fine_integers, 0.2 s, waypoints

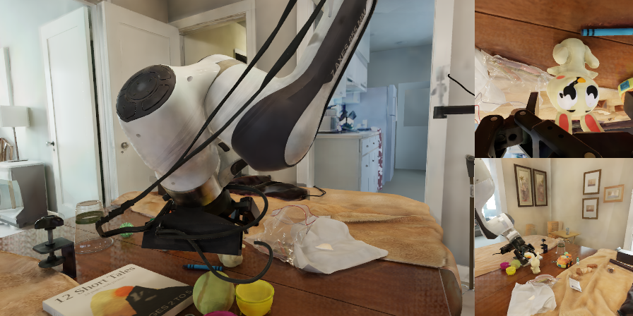R 540 141 86, 29 -67 -69, 92 40 -1, 88. Camera 193 545 283, 61 -79 -11, -79 -61 -3
53983,14125,8623,13105,20174,-5754,8797

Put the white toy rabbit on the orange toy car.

54066,13146,7259,13389,20232,-5528,8796
